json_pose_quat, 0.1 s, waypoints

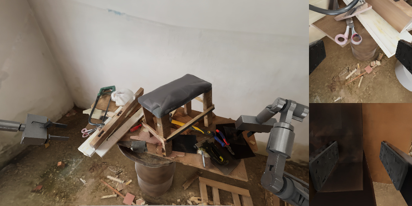R 610 -529 32, 26 -4 -96, -15 -99 0, 51. L 576 492 91, 37 -67 -64, -88 -48 0, 89. Base. Head 0 40. Camera 57 2 731, 77 0 -64, 0 -100 0
{"right": {"position": [0.610, -0.529, 0.032], "rotation": [0.008, 0.988, -0.073, 0.134], "gripper": 0.051}, "left": {"position": [0.576, 0.492, 0.091], "rotation": [0.215, 0.781, -0.461, 0.363], "gripper": 0.089}, "base": [0.000, 0.000, 0.000], "head": [0.000, 0.698]}

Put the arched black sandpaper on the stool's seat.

{"right": {"position": [0.610, -0.529, 0.030], "rotation": [0.007, 0.988, -0.071, 0.134], "gripper": 0.050}, "left": {"rotation": [0.216, 0.784, -0.457, 0.360], "gripper": 0.087}, "base": [0.000, 0.000, 0.001], "head": [0.000, 0.696]}
